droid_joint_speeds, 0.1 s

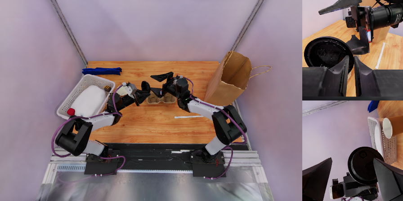R joints 31 92 51 33 -17 102, 368 14 245, 66 74 -13, -26 6 -96, 86. L joints -26 80 29 59 33 -6, 307 44 226, 49 -86 12, -87 -49 3, 11. Camera -172 12 954, 51 1 -86, 1 -100 -1

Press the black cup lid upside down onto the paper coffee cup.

[0.00, 0.00, -0.02, 0.05, 0.01, -0.02, 0.00, -0.02, 0.01, 0.00, 0.01, 0.00, 0.00, 0.96]
